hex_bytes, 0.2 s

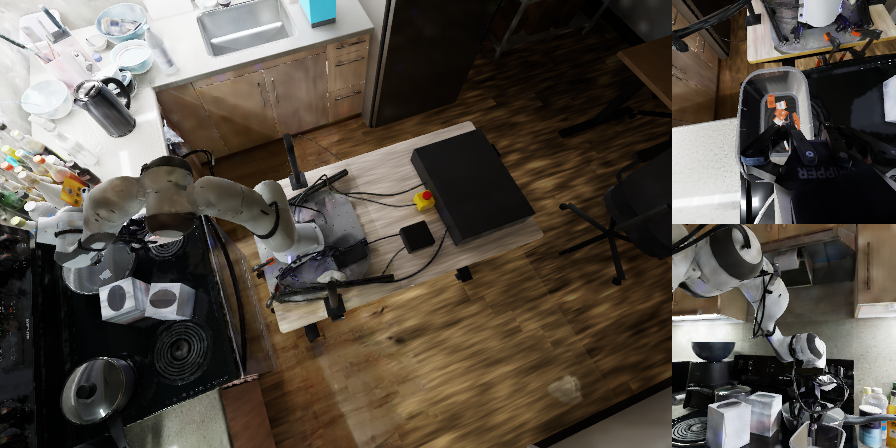R -711 1170 423, 56 80 22, 23 11 -97, 36. Camera 1254, 0 93 38, 100 0 0

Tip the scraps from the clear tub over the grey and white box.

7F97FB801800800800964
